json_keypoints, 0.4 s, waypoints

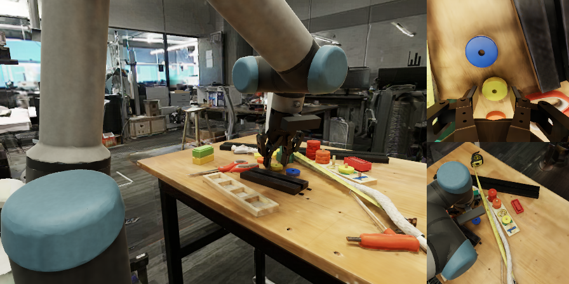R 527 106 22, 9 23 -97, -93 36 0, 45. Camera -40 -308 244, 62 75 -23, 77 -64 -3
{"arm": {"points": [516.2, 78.7, 137.9, 557.3, 94.5, 21.7, 496.9, 117.7, 21.5]}}

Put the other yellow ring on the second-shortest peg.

{"arm": {"points": [516.3, 78.2, 139.3, 546.6, 98.1, 23.0, 507.9, 113.1, 22.9]}}
